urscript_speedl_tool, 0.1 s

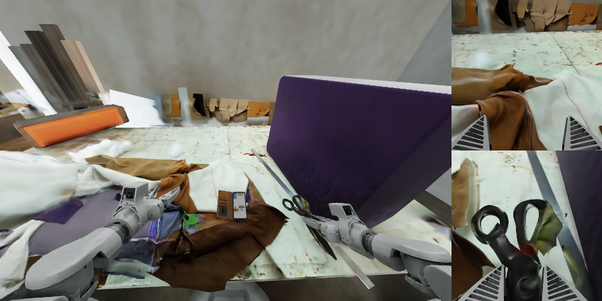R 390 590 316, -9 73 68, 99 2 12, 40. L -250 438 357, 3 45 89, 100 1 -4, 85. Base. Camera 711, 0 55 83, 100 0 0

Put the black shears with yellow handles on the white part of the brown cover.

speedl(in_tool([0.103, -0.131, 0.007, 0.07, 0.17, 0.01]), a=5) # right
rq_move(255) # right
speedl(in_tool([0.037, -0.001, 0.052, -0.06, -0.10, 0.04]), a=5) # left
rq_move(95) # left
set_base([0.000, 0.000, 0.00])
